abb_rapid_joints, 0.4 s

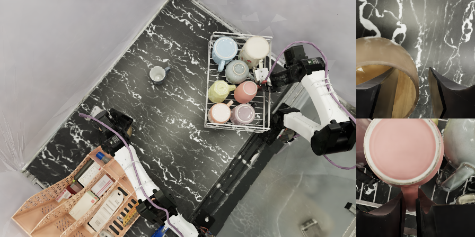R joints -43 63 45 -71 -45 -88, 177 -338 109, 48 52 -71, 73 -69 -1, 12. L joints -15 139 124 -44 6 -25, 540 118 60, 48 -24 -84, 6 -95 30, 39. Camera 278 68 1057, 9 -10 -99, -78 -62 0
T_ROB_R: MoveAbsJ [-43.0,63.2,45.2,-71.5,-45.1,-87.9], vmax, fine, tool0;
T_ROB_R: g_MoveTo 12.2;
T_ROB_L: MoveAbsJ [-15.3,138.6,124.1,-43.8,5.6,-25.1], vmax, fine, tool0;
T_ROB_L: g_MoveTo 38.7;

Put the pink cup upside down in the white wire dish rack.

T_ROB_R: MoveAbsJ [-43.2,62.5,43.8,-71.5,-43.5,-89.0], vmax, fine, tool0;
T_ROB_R: g_MoveTo 0.4;
T_ROB_L: MoveAbsJ [-15.3,137.5,123.4,-43.3,5.4,-25.2], vmax, fine, tool0;
T_ROB_L: g_MoveTo 39.6;
